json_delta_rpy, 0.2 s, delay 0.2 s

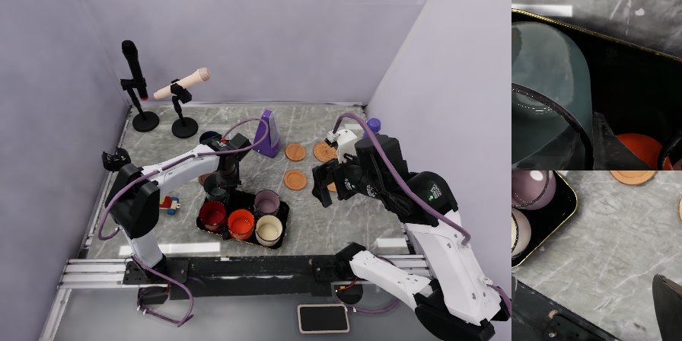R 170 -202 303, 60 36 -71, 51 -86 0, 88. L 270 76 87, 24 2 -97, 3 -100 -1, 7. Camera -124 7 858, 51 -3 -86, -2 -100 2

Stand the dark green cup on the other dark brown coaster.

{"right": {"grip": 1.00}, "left": {"position": {"x": 0.5, "y": -0.1, "z": 42.8}, "rotation": {"roll": -1.7, "pitch": -1.8, "yaw": 0.3}, "grip": 0.00}}
